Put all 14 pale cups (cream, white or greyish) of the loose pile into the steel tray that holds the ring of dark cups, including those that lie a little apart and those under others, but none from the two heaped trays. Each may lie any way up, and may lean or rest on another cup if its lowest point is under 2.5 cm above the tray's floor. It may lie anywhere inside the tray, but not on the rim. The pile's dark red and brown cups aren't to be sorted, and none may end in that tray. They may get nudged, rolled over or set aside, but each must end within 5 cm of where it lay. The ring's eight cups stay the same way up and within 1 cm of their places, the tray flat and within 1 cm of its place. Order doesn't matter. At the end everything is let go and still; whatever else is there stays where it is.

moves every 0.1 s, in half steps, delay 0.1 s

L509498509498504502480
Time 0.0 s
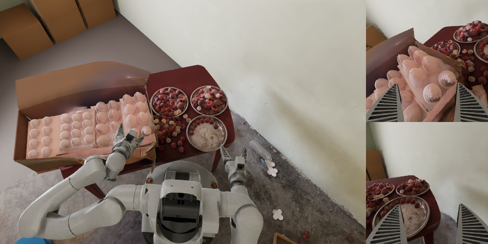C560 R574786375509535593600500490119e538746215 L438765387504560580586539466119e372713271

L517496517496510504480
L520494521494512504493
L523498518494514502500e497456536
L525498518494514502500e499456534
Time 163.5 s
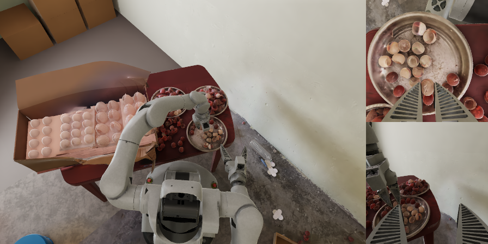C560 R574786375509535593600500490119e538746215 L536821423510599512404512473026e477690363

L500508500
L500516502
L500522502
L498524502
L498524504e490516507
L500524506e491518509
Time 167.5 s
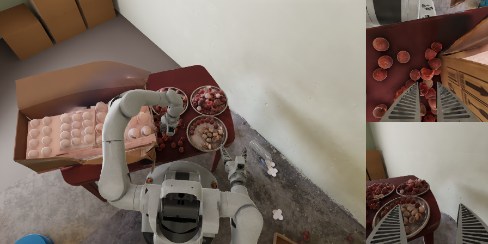C560 R574786375509535593600500490119e538746215 L477820411479598504402479498035e454677367

L508498503
L510498505
L510498505
L510498505
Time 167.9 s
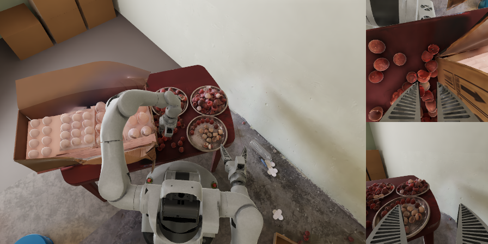C560 R574786375509535593600500490119e538746215 L476820411480598504402480498035e452676367

L506498504
L504498502
hold
hold
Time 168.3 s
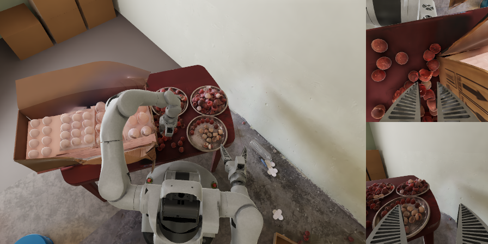C560 R574786375509535593600500490119e538746215 L477820411481598504402481498035e452675367

hold
L500508496498500500500
L499514492
L499516490
L497518492
L496520494
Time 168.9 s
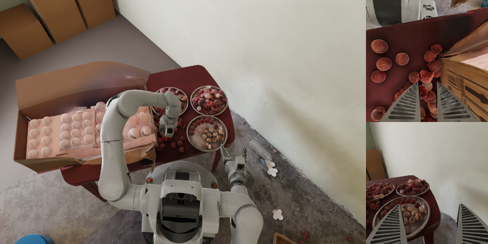C560 R574786375509535593600500490119e538746215 L477822411481598504402481498035e452676367

L495518492
L498512494
L498512496
L496514498
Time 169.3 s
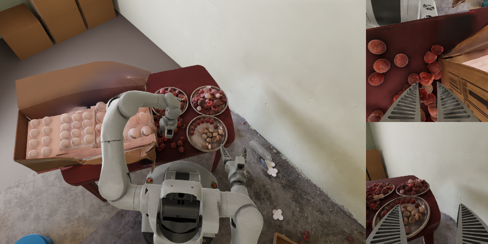C560 R574786375509535593600500490119e538746215 L477824410481598504402481498035e452678368

L496514498
L498510498
L496508502
L496506504
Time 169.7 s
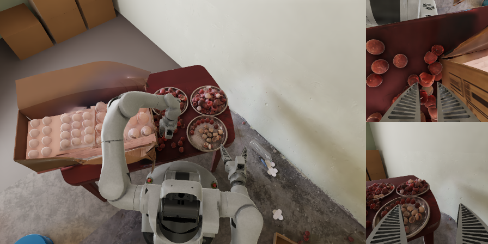C560 R574786375509535593600500490119e538746215 L476826410481598504402481498035e453679368

L496506502
L498506502
L498506498
L498506498
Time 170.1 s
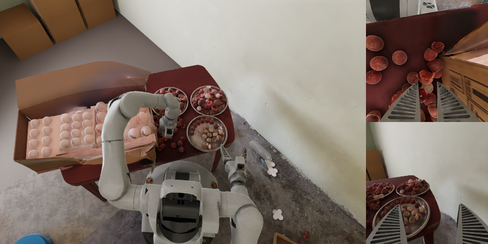C560 R574786375509535593600500490119e538746215 L476826412481598504402481497035e453680369

L496504500
L496504502
L496504502
L498504500
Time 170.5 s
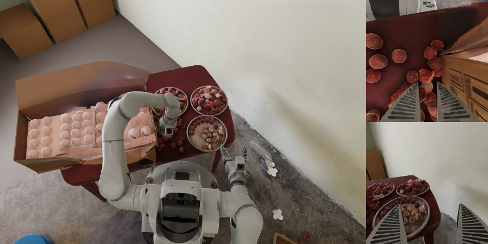C560 R574786375509535593600500490119e538746215 L476826413481598504402481498035e453680369

L498504500
L496504500
L496504500
L498504500
